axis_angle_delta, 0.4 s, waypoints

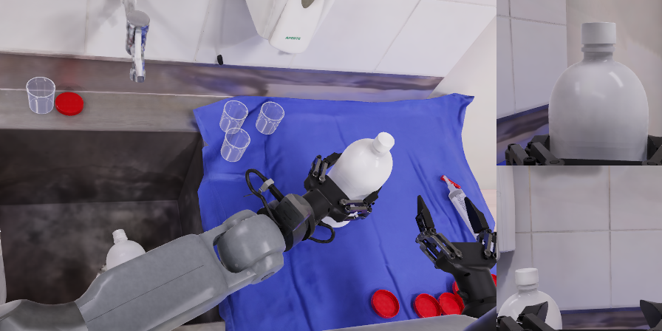R 331 -389 520, 100 -6 0, -6 -100 0, 88. L 441 -324 434, 51 -86 -5, -86 -51 -1, 84. Camera -3 185 1121, 52 -34 -78, -19 -94 28

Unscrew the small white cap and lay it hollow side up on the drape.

right position: 0.0 0.0 0.0; gripper: 8.9
left position: -1.0 -5.0 -0.6; rotation: 0.06 0.10 -0.99 4.2; gripper: 4.3
